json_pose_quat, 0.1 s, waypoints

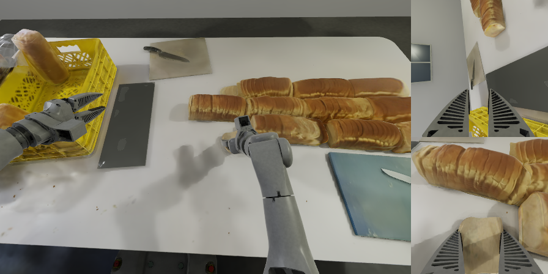R 640 -328 23, 55 15 -82, 26 -97 0, 85. L 652 161 245, 86 -24 -44, -43 12 -90, 42. Camera 235 -243 715, 52 5 -86, 4 -100 -3
{"right": {"position": [0.640, -0.328, 0.023], "rotation": [0.039, -0.946, -0.124, -0.298], "gripper": 0.085}, "left": {"position": [0.652, 0.161, 0.245], "rotation": [0.319, -0.514, 0.677, -0.420], "gripper": 0.042}}

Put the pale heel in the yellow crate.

{"right": {"position": [0.623, -0.316, 0.054], "rotation": [0.053, -0.941, -0.082, -0.324], "gripper": 0.084}, "left": {"position": [0.608, 0.051, 0.198], "rotation": [0.371, -0.425, 0.673, -0.479], "gripper": 0.044}}
